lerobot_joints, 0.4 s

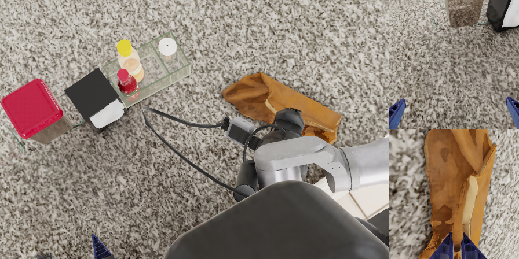R joints -19 -43 62 -123 3 102 -62, 251 -262 67, 40 -36 -85, 56 -64 53, 9. L joints 50 17 -12 -140 11 28 94, 238 223 145, 80 -11 -60, -14 -99 0, 103. Camera 148 7 1146, 16 -9 -98, -49 -87 0
{"right_j1.pos": -19.0, "right_j2.pos": -42.8, "right_j3.pos": 62.0, "right_j4.pos": -122.7, "right_j5.pos": 3.0, "right_j6.pos": 102.4, "right_j7.pos": -61.8, "right_grip.pos": 9, "left_j1.pos": 50.0, "left_j2.pos": 17.3, "left_j3.pos": -11.7, "left_j4.pos": -140.1, "left_j5.pos": 10.5, "left_j6.pos": 28.2, "left_j7.pos": 93.8, "left_grip.pos": 100}

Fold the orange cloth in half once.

{"right_j1.pos": -18.6, "right_j2.pos": -39.4, "right_j3.pos": 67.0, "right_j4.pos": -119.6, "right_j5.pos": 10.9, "right_j6.pos": 104.4, "right_j7.pos": -59.1, "right_grip.pos": 0, "left_j1.pos": 50.0, "left_j2.pos": 17.3, "left_j3.pos": -11.7, "left_j4.pos": -140.1, "left_j5.pos": 10.5, "left_j6.pos": 28.2, "left_j7.pos": 93.8, "left_grip.pos": 100}
